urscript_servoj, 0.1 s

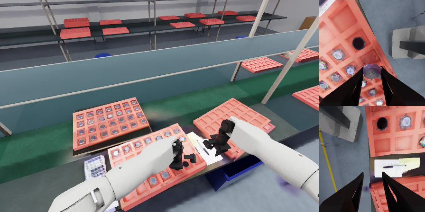R joints -39 -43 56 74 21 -3 79, 589 -270 195, -12 16 -98, 94 33 -6, 46. L joints 36 18 -65 -76 -28 41 68, 528 -52 147, -1 -16 -99, -99 10 -1, 42. Torso joints -55. Base. Camera 157 60 948, 74 -1 -68, -1 -100 1
servoj([-0.6797, -0.7434, 0.9730, 1.2912, 0.3732, -0.0526, 1.3770]) # right
rq_move(125) # right
servoj([0.6329, 0.3217, -1.1382, -1.3280, -0.4968, 0.7151, 1.1863]) # left
rq_move(136) # left
set_torso([-0.055])
set_base([0.000, 0.000, 0.0000])

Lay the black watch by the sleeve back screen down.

servoj([-0.6995, -0.7783, 1.0161, 1.3434, 0.4848, -0.0385, 1.3336]) # right
rq_move(127) # right
servoj([0.6775, 0.2758, -1.2080, -1.2627, -0.5547, 0.7810, 1.2221]) # left
rq_move(165) # left
set_base([0.000, 0.000, 0.0004])
